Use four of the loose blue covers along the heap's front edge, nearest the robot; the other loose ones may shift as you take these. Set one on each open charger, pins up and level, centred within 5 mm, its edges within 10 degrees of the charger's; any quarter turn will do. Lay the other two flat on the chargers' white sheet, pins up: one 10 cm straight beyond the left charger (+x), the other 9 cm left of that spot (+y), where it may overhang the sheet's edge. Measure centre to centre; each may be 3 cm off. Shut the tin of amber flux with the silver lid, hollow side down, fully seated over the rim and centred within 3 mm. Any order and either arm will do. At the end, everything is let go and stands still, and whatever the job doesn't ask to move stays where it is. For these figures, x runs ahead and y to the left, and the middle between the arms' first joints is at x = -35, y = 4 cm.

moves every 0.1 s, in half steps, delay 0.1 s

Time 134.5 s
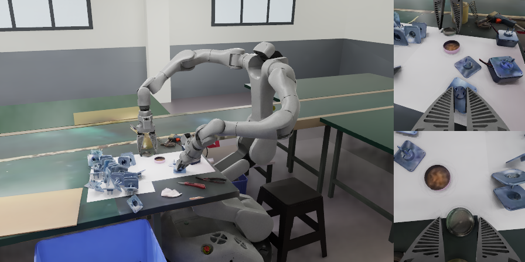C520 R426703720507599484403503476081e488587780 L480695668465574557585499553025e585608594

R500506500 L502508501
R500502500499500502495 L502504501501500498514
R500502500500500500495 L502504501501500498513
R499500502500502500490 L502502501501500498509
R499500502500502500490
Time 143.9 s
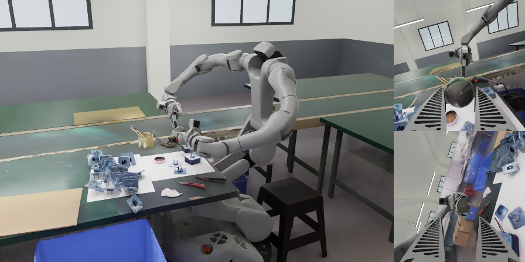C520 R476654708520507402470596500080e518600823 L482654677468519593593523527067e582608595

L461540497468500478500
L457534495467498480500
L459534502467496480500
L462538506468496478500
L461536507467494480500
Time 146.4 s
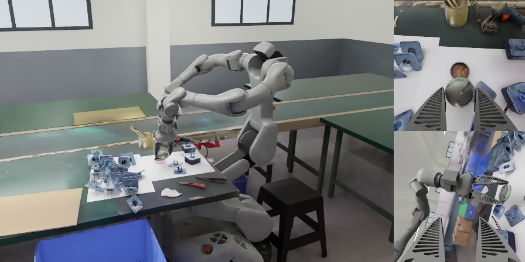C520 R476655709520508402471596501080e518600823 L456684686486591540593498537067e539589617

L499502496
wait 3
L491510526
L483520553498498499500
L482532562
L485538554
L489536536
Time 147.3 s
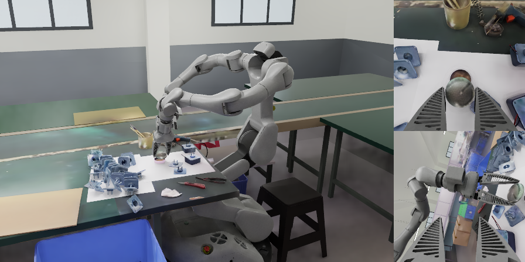C520 R476655709520508402471596501080e518600823 L453688693486591538592498539067e535590623

L492528527
L495524515
L499520510
L499514510
L495506513
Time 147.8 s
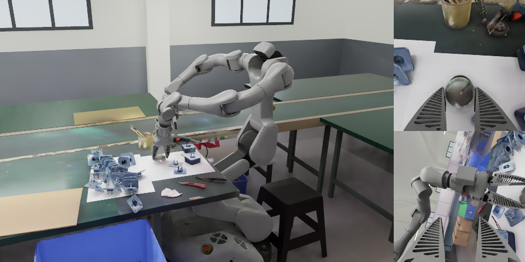C520 R476655709520508402471596501080e518600823 L451694698486591538592498538067e533593629

L495502513
L495502513
L495502509
L495502507
L498506506
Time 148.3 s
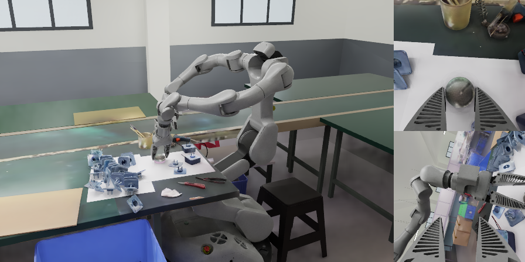C520 R476655709520508402471596501080e518600823 L451695700486591538592498538067e532594631

L499510504
L499508502
hold
L500504500499500502514
L500504500499500502512
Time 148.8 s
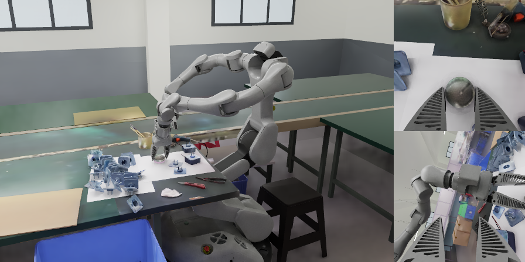C520 R476655709520508402471596501080e518600823 L450696701486591538592498538069e532594632

L502502501500500500508
hold
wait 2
L503480497
L504460495
L505438480511500500500
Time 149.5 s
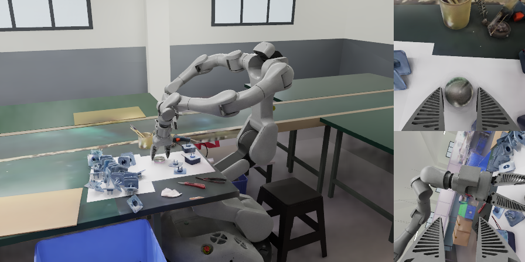C520 R476655709520508402471596501080e518600823 L451694700486591538592499538077e533594630

L510428467520500499500
L513428439528500499500
L518430426534498499500
L518448419530496500500
L518464426525496501500
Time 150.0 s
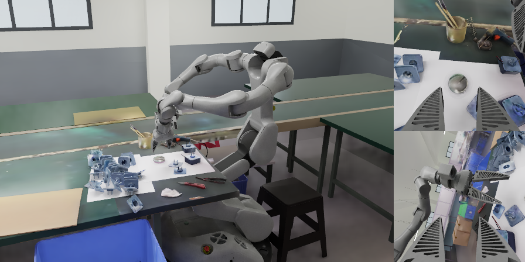C520 R476655709520508402471596501080e518600823 L454677688486582556592490537077e541591615

L517470440521496501500
L510482459513496500500
L510490465511496500500
L511492470512498502500
L510496465512496502500
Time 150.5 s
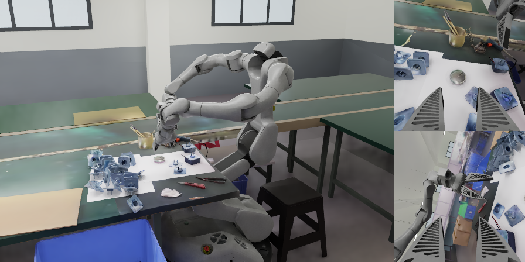C520 R476655709520508402471596501080e518600823 L457671676485573567591485538077e550592606

L508496473510496501500
L506496477508498501500e513490488
L506496483506498502500e508486490
L497490480503498503500
L498490487503498503500
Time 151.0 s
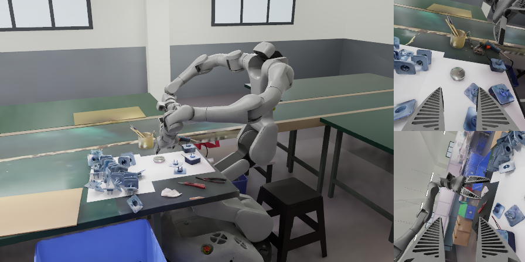C520 R476655709520508402471596501080e518600823 L460671670483568571591483538077e554592602

L501494490506500502500
L501496492
L501496492504498501500
L500494494
L501496496e499486497
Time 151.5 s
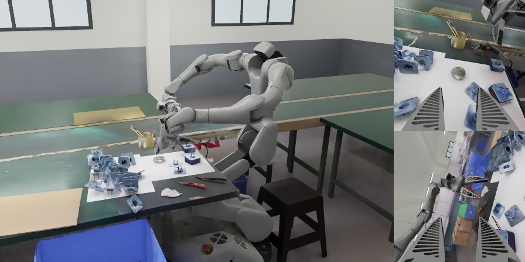C520 R476655709520508402471596501080e518600823 L460670667482566573591483539077e556592602

L499494502e496486501
L492488497
L493490502
L496492501
hold
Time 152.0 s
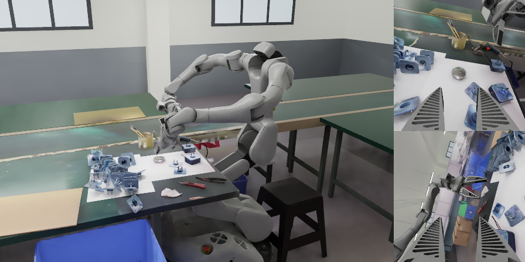C520 R476655709520508402471596501080e518600823 L460670667481566573591483539077e556590601

hold
hold
hold
hold
hold
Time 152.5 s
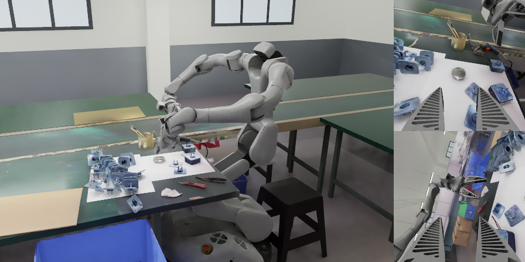C520 R476655709520508402471596501080e518600823 L460669667481566573591483539077e556590601

hold
hold
hold
hold
hold
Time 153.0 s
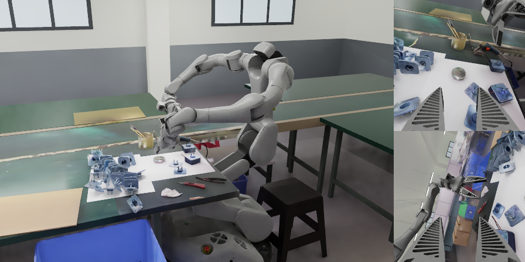C520 R476655709520508402471596501080e518600823 L460669667481566573591483539077e556590601

hold
hold
hold
hold
hold
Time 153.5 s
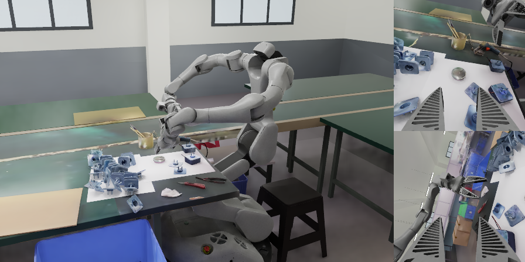C520 R476655709520508402471596501080e518600823 L460669667481566573591483539077e556590601

done
